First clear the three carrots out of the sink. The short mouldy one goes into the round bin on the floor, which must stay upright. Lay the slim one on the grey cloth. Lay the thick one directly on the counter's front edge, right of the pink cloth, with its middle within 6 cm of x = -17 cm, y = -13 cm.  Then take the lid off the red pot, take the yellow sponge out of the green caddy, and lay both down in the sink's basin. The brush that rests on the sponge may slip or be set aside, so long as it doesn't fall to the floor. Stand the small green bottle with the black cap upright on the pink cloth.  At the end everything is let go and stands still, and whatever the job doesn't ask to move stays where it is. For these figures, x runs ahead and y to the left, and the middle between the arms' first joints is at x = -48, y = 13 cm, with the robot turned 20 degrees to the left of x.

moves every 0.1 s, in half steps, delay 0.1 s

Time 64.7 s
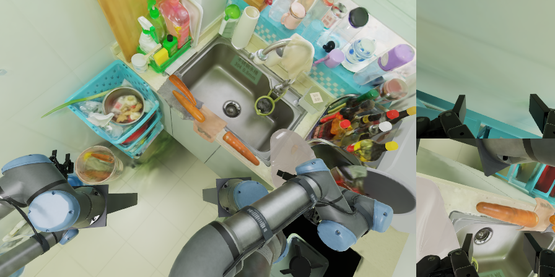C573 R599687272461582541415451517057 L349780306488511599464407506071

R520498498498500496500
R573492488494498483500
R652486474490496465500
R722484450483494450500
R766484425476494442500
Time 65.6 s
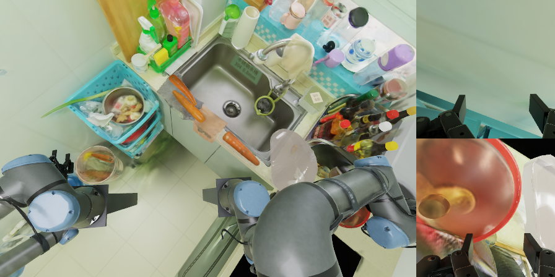C573 R671683247508598516402505517057 L349780306488511599464407506071

R562498463491500489500
R515498490
hold
hold
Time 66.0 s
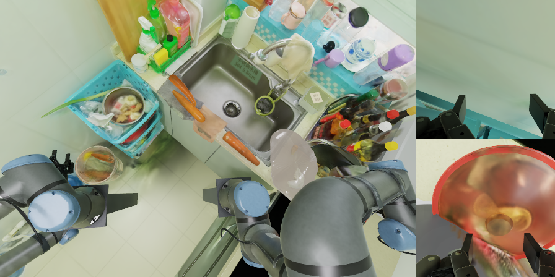C573 R676683244511598514402509517057 L349780306488511599464407506071

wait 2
R502508500500500500505
R500516498500500500505
R500520496500500500505
R498518496
R500518498
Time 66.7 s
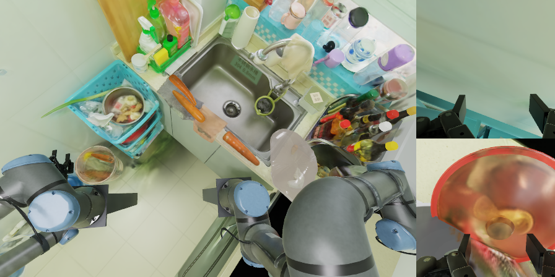C573 R676685243511598514402509517062 L349780306488511599464407506071

R498518498
R498516498
R498514498
R500514500
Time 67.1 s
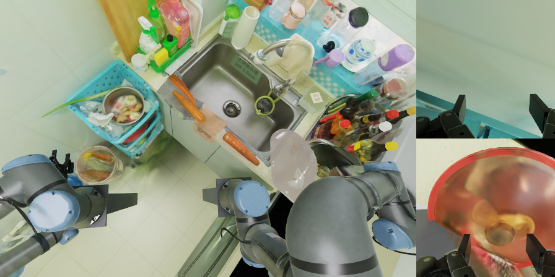C573 R676688243511598514402509517062 L349780306488511599464407506071

R498512500
R498510500
R498510500
R500510500
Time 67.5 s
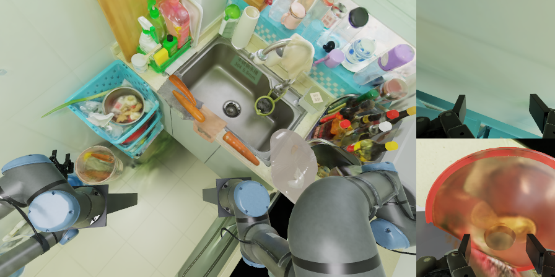C573 R676689243511598514402509517062 L349780306488511599464407506071

R500510500
R498508500
R498508500
R498508500
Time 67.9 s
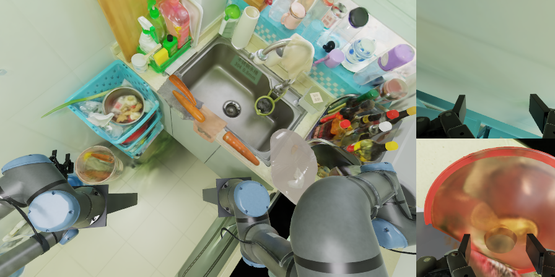C573 R676690243511598514402509517062 L349780306488511599464407506071

R500508500
R498508500
R498508500
R498508500
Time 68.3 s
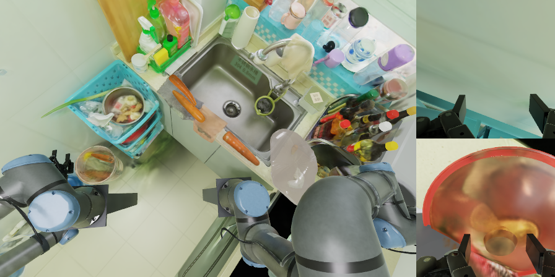C573 R676691243511598514402509517062 L349780306488511599464407506071

R500508500
R500508500
R498508500
R498506500
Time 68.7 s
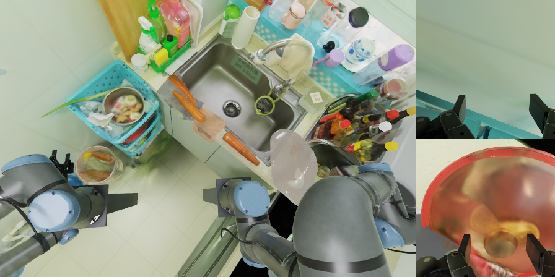C573 R676692243511598514402509517062 L349780306488511599464407506071

R498504500
hold
hold
R500502500500500500460
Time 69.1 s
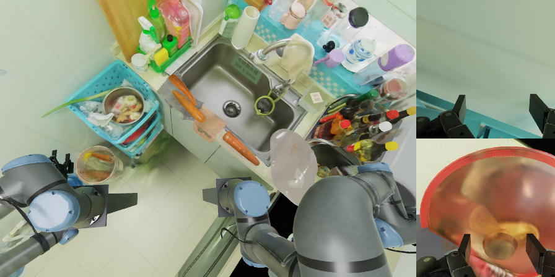C573 R676692243511598514402509517061 L349780306488511599464407506071

R500502500500500500460
R500500500500500500460
R498500500500500500460
R498500500500500500460
